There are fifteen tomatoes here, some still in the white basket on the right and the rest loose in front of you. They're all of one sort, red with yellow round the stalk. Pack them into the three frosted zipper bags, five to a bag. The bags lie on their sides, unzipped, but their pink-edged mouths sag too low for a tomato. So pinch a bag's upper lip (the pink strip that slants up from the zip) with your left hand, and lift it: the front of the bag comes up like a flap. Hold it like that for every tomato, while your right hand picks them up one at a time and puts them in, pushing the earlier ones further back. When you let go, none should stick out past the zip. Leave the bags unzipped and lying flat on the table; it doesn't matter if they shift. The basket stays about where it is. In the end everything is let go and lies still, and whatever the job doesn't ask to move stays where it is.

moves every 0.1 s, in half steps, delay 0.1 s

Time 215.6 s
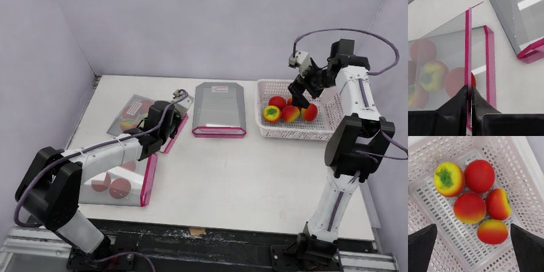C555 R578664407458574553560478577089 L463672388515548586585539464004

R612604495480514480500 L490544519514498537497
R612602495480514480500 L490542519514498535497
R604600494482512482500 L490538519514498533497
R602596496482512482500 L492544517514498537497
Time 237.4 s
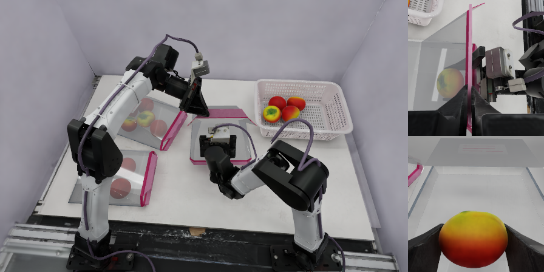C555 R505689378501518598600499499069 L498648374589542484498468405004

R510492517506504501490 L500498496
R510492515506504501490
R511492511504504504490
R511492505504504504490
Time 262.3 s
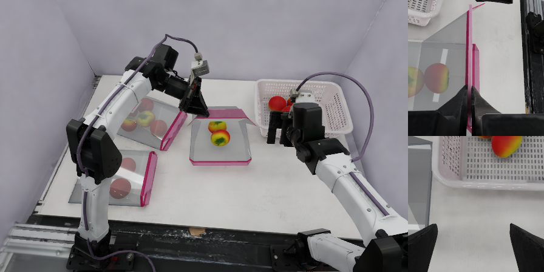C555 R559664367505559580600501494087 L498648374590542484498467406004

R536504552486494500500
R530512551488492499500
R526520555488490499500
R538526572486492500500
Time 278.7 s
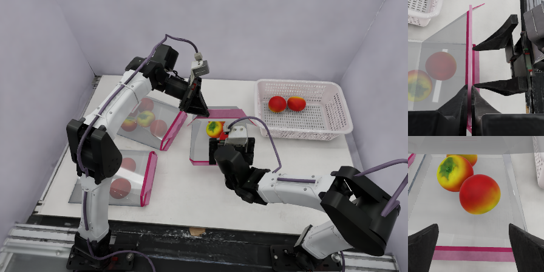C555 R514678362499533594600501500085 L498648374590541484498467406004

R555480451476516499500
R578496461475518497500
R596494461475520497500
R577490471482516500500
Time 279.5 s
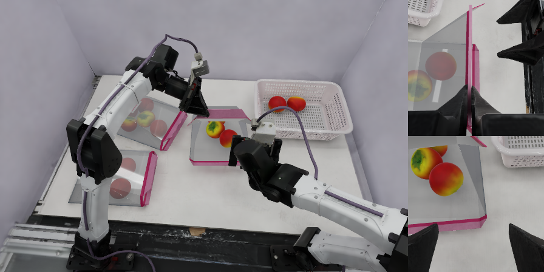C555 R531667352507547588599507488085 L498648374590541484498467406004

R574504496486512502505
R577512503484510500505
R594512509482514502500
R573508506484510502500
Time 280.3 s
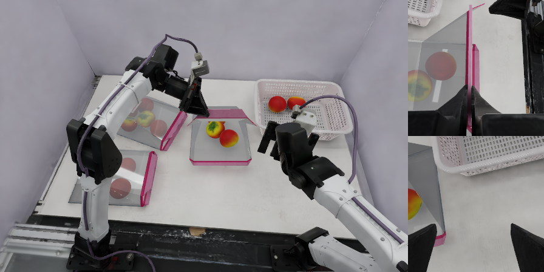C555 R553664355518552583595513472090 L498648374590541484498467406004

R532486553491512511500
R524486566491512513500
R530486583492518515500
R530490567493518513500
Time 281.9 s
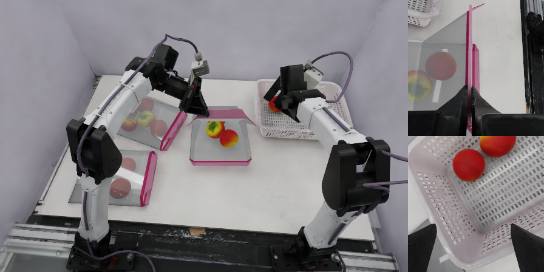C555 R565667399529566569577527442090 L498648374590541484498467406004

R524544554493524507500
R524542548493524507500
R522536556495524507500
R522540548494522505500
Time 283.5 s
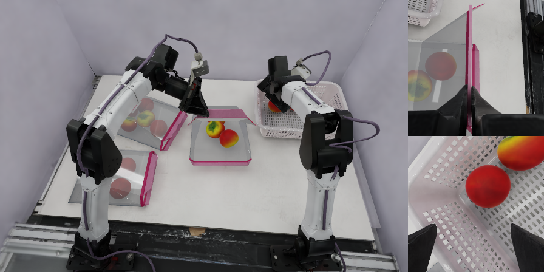C555 R563680419533571562565531430090 L498648374590541484498467406004

R524510499496510498500
R524510499496510498500
R522510500496510498500
R518510498496508498500
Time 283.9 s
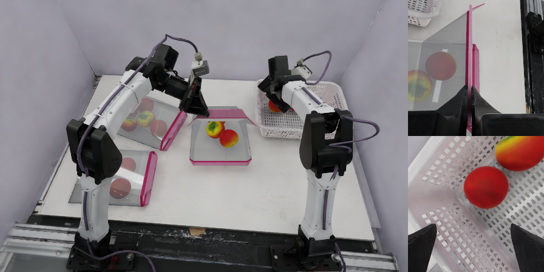C555 R565680419534571561564530429090 L498648374590541484498467406004

R510508497
hold
hold
R498496502
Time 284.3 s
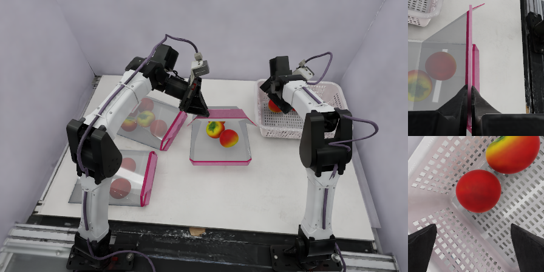C555 R567682419537572559561528426090 L498648374590541484498467406004

hold
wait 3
R505510507
R510518513
R519538526
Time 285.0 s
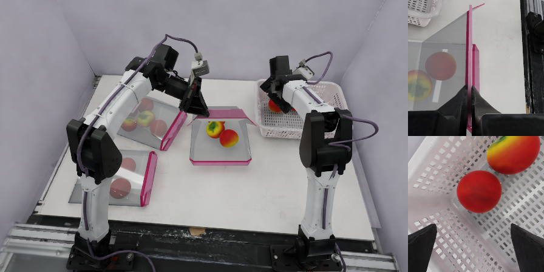C555 R567681419537572559561529426090 L498648374590541484498467406004

R526554537
R527562545
R524562550506496501500
R513548545508494501500
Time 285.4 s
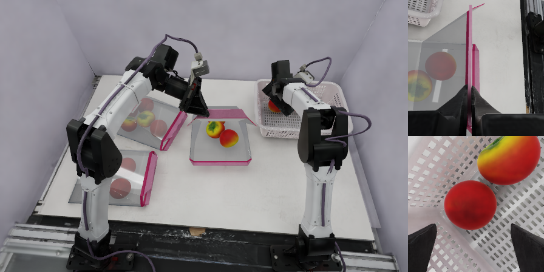C555 R571691422539574555559526424090 L498648374590541484498467406004

R507530543510492501500
R500516538510492503500
R502514532506492501500
R501510526506492503500
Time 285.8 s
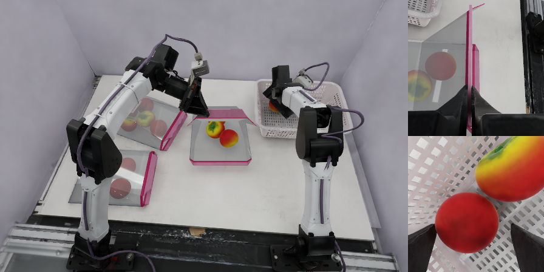C555 R574698426539573556559526424090 L498648374590541484498467406004

R499508522506492503500
R496502517506492503492
R494500517504492504492
R493500513504492502460
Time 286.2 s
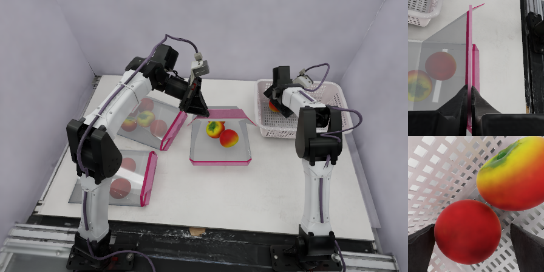C555 R574699428539572557559527424086 L498648374590541484498467406004

R493502511502492502460
R495502507502492502462
R493502505502494502466
R494478505502494502466
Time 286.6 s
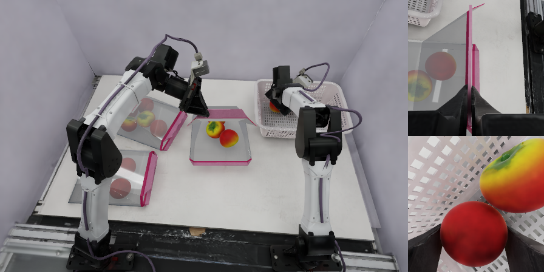C555 R574699428538572558560528425070 L498648374590541484498467406004

R494454503502496502467
R489408491504492498490
R484364482506486495490
R474332463509478489490
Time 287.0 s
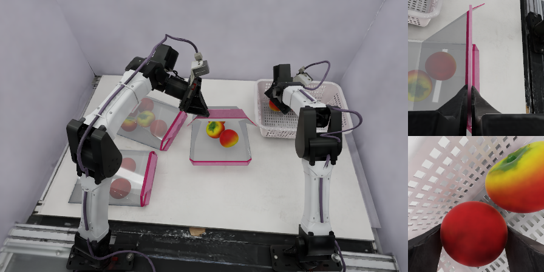C555 R574698429537573558562527427070 L498648374590541484498467406004

R474342469511480491490
R467328461517476486490
R463366454511474487490
R456400447502474486490
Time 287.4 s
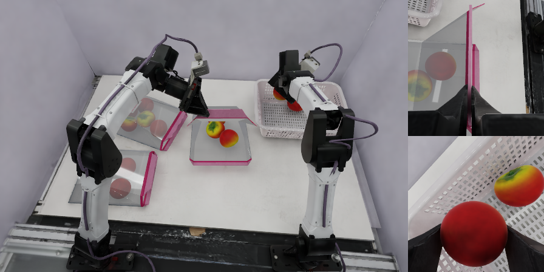C555 R574678427536567565568529432070 L498648374590541484498467406004

R463436456499480490490
R474460469497486494490
R483480474498492496490
R485488476496494498490
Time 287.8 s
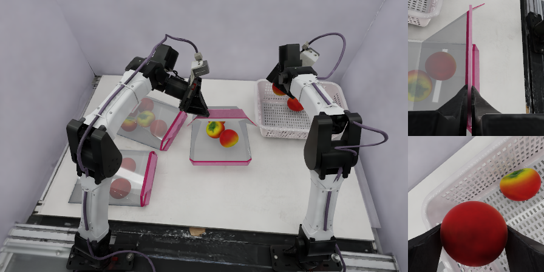C555 R570668423533564569575526440070 L498648374590541484498467406004

R485484478
R486480479
R486478483
R489478489
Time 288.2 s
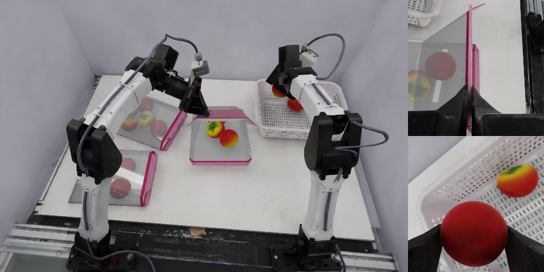C555 R569668421533565568576524440070 L498648374590541484498467406004

R493484495
R498496498
R502506500
R502510502
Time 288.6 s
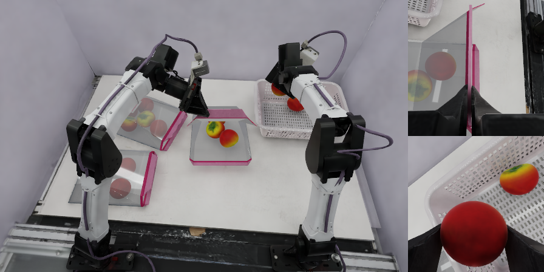C555 R568665420532564570577525442070 L498648374590541484498467406004

R500508502
R500508502
R500508502
R502508502
R502508502
R500508502
R500508502
R498504480500498498490
R495502458502494496490
R492494430503488494490
R485458423513484492490
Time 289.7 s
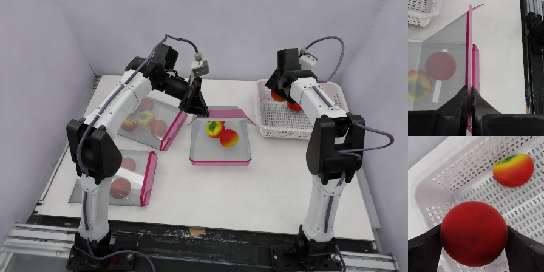C555 R568671415532568566578521441070 L498648374590541484498467406004

R482426432523482493490
R479422438529482493490
R481438436525482491490
R480458430521482490490
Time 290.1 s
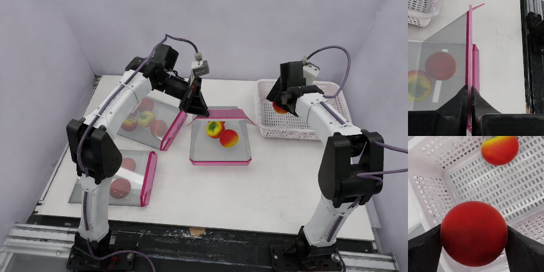C555 R566668402529566569582519447070 L498648374590541484498467406004

R485468457515486492490
R483468458515486494490
R483468454517486494490
R478478430515482492490
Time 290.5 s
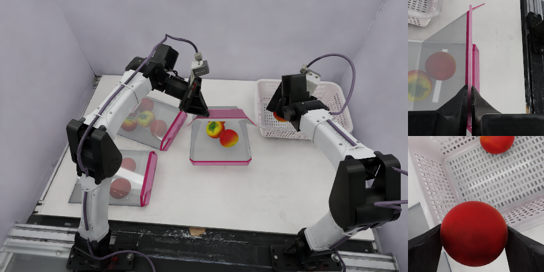C555 R564666389526562574587518454070 L498648374590541484498467406004

R482472448515486494490
R481466454517486494490
R480472452515486492490
R476490430513484490490
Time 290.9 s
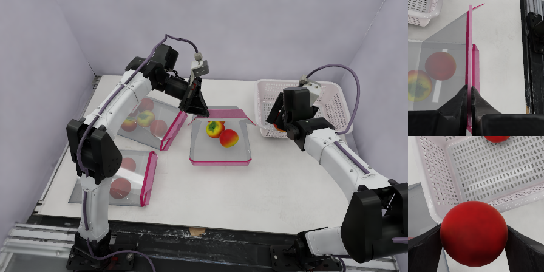C555 R561664378522559578591516461070 L498648374590541484498467406004

R482486448511488493490
R482486450513490492490
R480490450511490491490
R474506430509488487490
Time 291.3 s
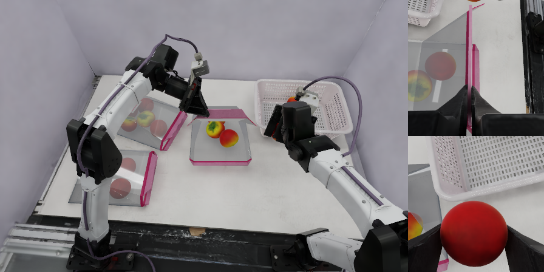C555 R557664368517555582594515470070 L498648374590541484498467406004

R482498450509492489490
R479502456509494489490
R471512459507496487490
R454528447504492485490
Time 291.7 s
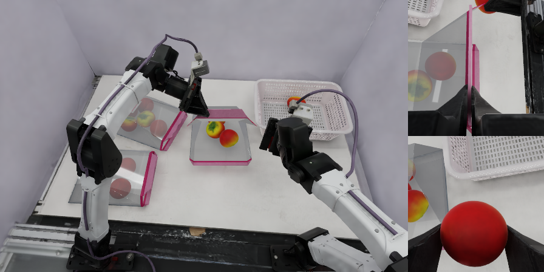C555 R552664359512552585597514478070 L498648374590541484498467406004

R467516461505498489490
R469514471507502493490
R465518480507506493490
R447530476507504493490
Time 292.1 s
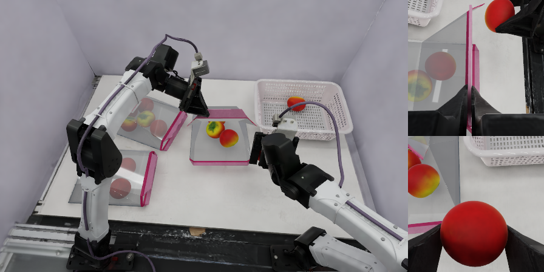C555 R543668352506551586599508489070 L498648374590541484498467406004

R458522485507504495490
R457520497510508497490
R454516505512510499490
R436522505514506498490
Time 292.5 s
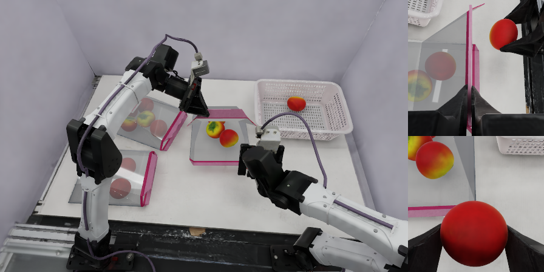C555 R533674347504551586600502495070 L498648374590541484498467406004

R446514506512504501490
R450510520517506504490
R448510534521508504490
R440516537520506502490
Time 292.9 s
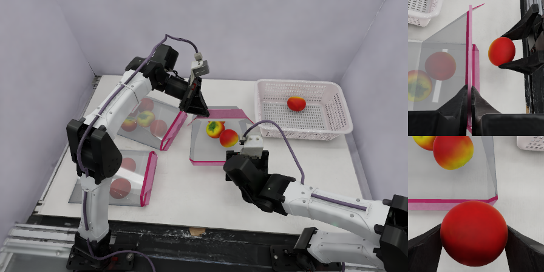C555 R523679346502550587600499498070 L498648374590541484498467406004

R444518557525504503490
R456504577533506506490
R472488574533506508490
R489488580533508506490
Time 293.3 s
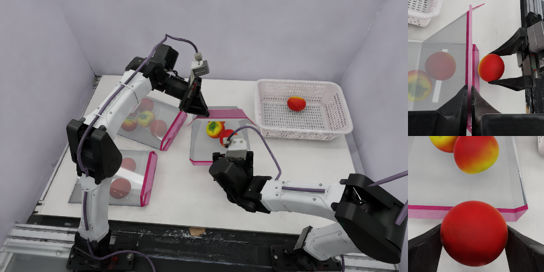C555 R514686351500545589600497501070 L498648374590541484498467406004

R504486588535508506490
R509492600535510504490
R509500600534508502490
R504496570526502501490
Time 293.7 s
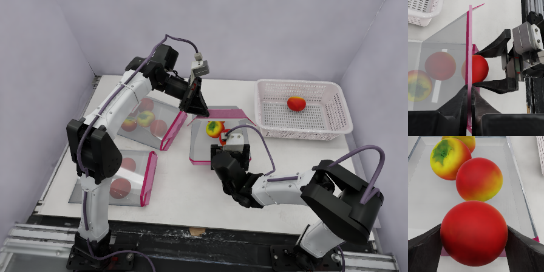C555 R514686363502532595600499498070 L498648374589542484498468405004

R501496562524500501490
R498494557520498502490
R501496558520500502490
R499494546516500502490
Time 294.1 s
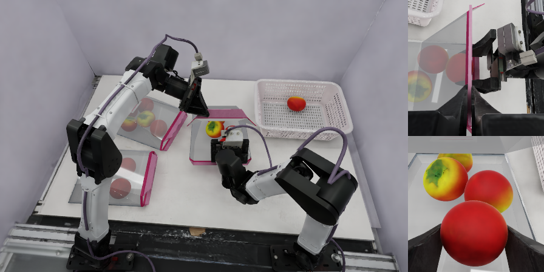C555 R514688371503524597600498497070 L498648374589542484498468405004

R497492543514498502490
R495490541512498503490
R495492541512498503490
R494490537510500503490
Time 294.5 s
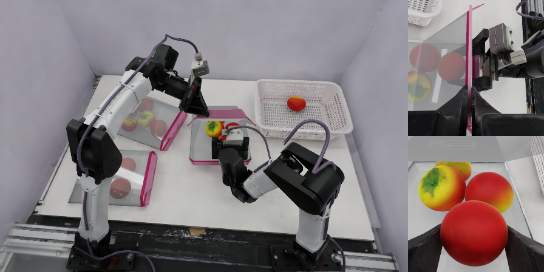C555 R515689376503518598600498498070 L498648374589542484498468405004

R494490533508500503490
R496490533506500503490
R495490529506500503490
R497490523504500504490
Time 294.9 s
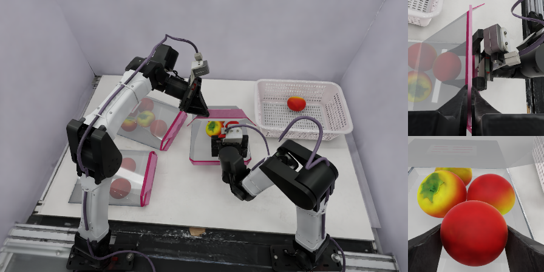C555 R515689379502516599600498498070 L498648374589542484498468405004

R495490513504500504520
R495488507505500506520
R495488507505502506519
R495488509505502506500
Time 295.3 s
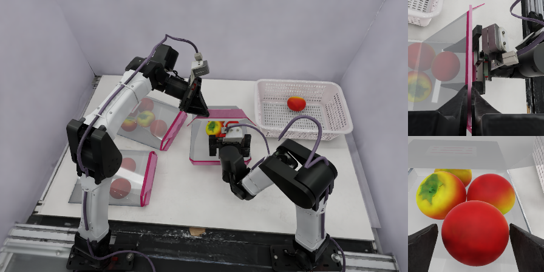C555 R515689379502516599600497498088 L498648374589542484498468405004

R499488510505502506500
R499488510505502506500
R499488510505502506500
R499488508505502506500
R497488508504502504500
R497488508504502504500
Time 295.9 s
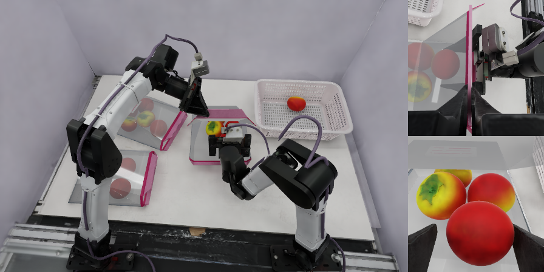C555 R515689379502516599600498498088 L498648374589542484498468405004

R497490506
R499494506
hold
hold
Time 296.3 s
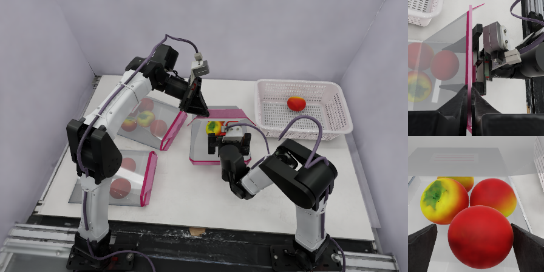C555 R514687380502514599600500498088 L498648374590542484498468405004

R502504500
R502504500
R502504500
hold
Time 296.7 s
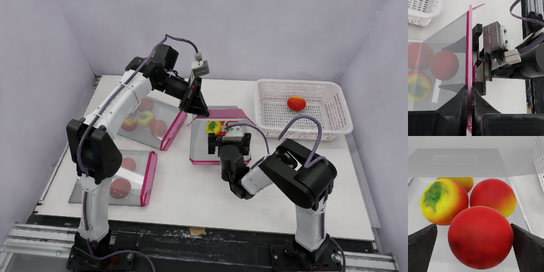C555 R514687380503514599600500498088 L498648374590542484498468405004

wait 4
R500490478492500501500
R499480458484500500500
R500468432476500501500
R500456413470500501500
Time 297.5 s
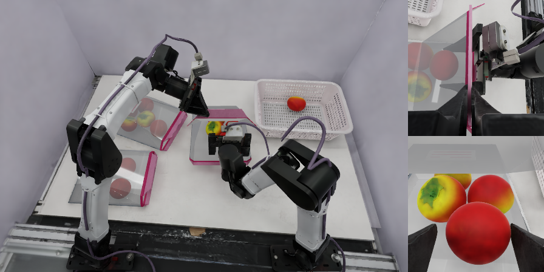C555 R515688379504517599600498497088 L498648374590542484498468405004

R503466399464500500500
R513502420467502494500
R528502408457502491500
R540490393451502490500
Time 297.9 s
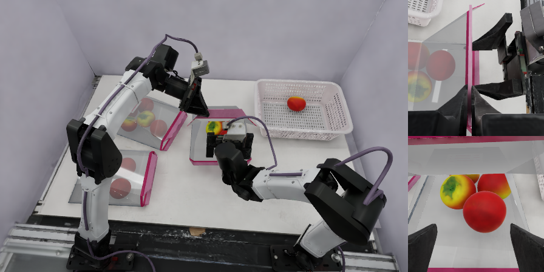C555 R512676368501526596600504498088 L498648374590541484498467405004

R563474402453502491500
R582464420463502496500
R600490440465502492500
R579524455466498488500
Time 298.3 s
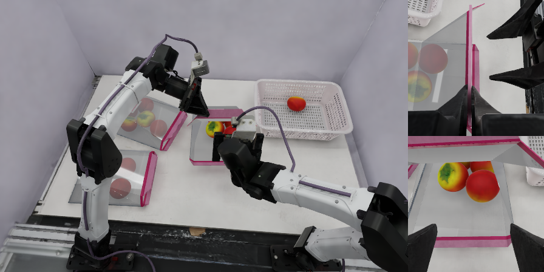C555 R517667358500538593600505498088 L498648374590541484498467406004

R577524471471496489500
R575516483477494493500
R588504494479494494500
R567500490485492496500
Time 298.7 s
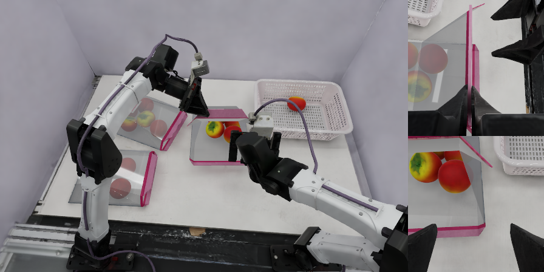C555 R532667356505548588600502493088 L498648374590541484498467406004

R560506495483488494500
R557510504483486494500
R570508512481486496500
R555500510486488498500
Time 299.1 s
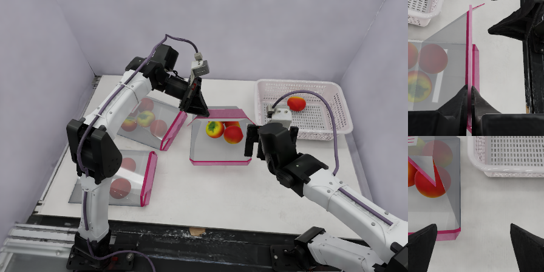C555 R544666358507552585600501491088 L498648374590541484498467406004

R542492517490484499500
R535490528490482501500
R549494541488484501500
R540500534488486501500
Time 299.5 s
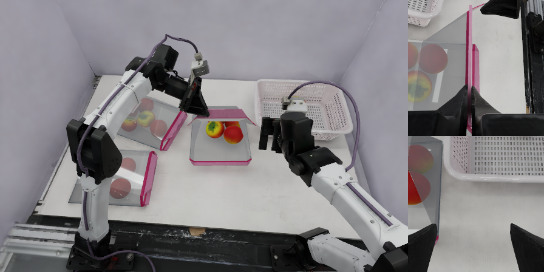C555 R555664363508555583600500491088 L498648374590541484498467406004

R528508537488484501500
R523508544490482501500
R533506561490484501500
R528504549492488501500
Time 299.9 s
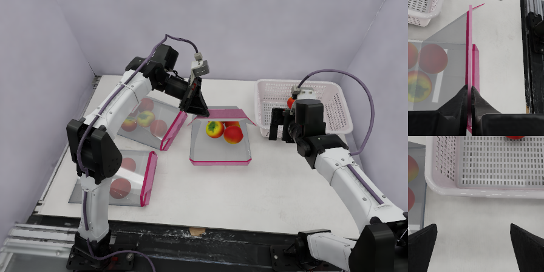C555 R561665369506559581600500492088 L498648374590541484498467406004

R524502552494488503500
R520502556496486502500
R530504571496488502500
R526506555496490502500
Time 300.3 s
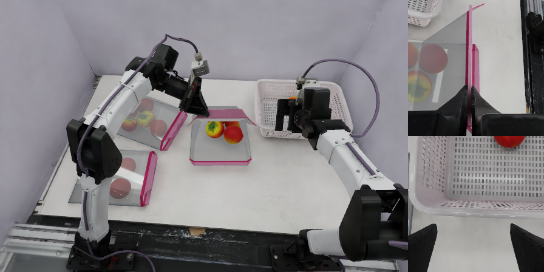C555 R569667380506563577600499493088 L498648374590541484498467406004

R522510556496490502500
R521508560498490502500
R531508575498490502500
R527510557496492502500
